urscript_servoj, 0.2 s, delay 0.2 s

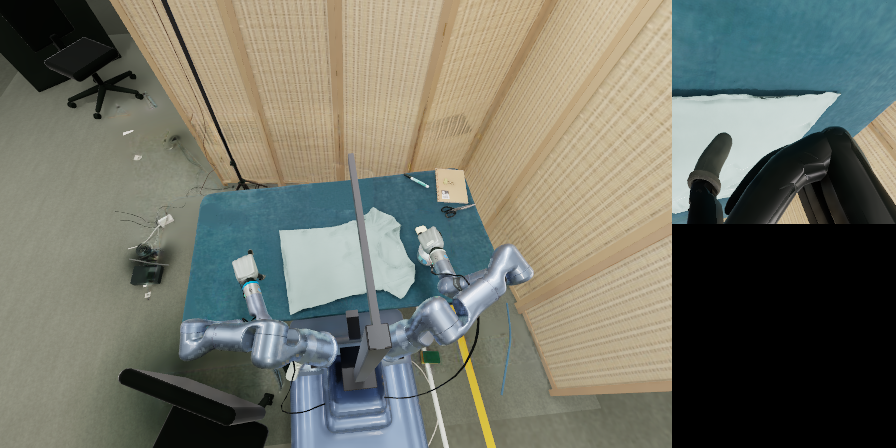R joints 32 -60 6 -122 -40 70 -77, 368 -363 154, 0 1 -100, 97 22 0, 92, tips -42 79 131, -47 159 133, -52 85 92, -53 85 63, -65 89 49. L joints -14 -80 -16 -119 50 89 53, 354 354 160, 48 -33 -82, 85 41 34, 89, tips 13 69 140, 24 146 147, 33 71 96, 41 79 75, 56 80 64. Camera -157 47 1321, 50 -2 -86, -9 -100 -3
servoj([0.5615, -1.0458, 0.1058, -2.1228, -0.6901, 1.2176, -1.3406]) # right
rq_move(20) # right
set_thumb([-0.042, 0.079, 0.131]) # right
set_index([-0.047, 0.159, 0.133]) # right
set_middle([-0.052, 0.085, 0.092]) # right
set_ring([-0.053, 0.085, 0.063]) # right
set_little([-0.065, 0.089, 0.049]) # right
servoj([-0.2359, -1.4000, -0.2813, -2.0850, 0.8680, 1.5602, 0.9196]) # left
rq_move(24) # left
set_thumb([0.013, 0.069, 0.140]) # left
set_index([0.024, 0.146, 0.147]) # left
set_middle([0.033, 0.071, 0.096]) # left
set_ring([0.041, 0.079, 0.075]) # left
set_little([0.056, 0.080, 0.064]) # left

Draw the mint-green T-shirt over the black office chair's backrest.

servoj([0.4868, -0.7897, 0.0920, -2.1834, -0.8205, 1.0916, -1.1733]) # right
rq_move(6) # right
servoj([-0.3817, -1.6310, -0.4474, -2.0727, 0.5814, 1.7508, 1.1487]) # left
rq_move(54) # left
set_thumb([0.013, 0.073, 0.138]) # left
set_index([0.025, 0.142, 0.147]) # left
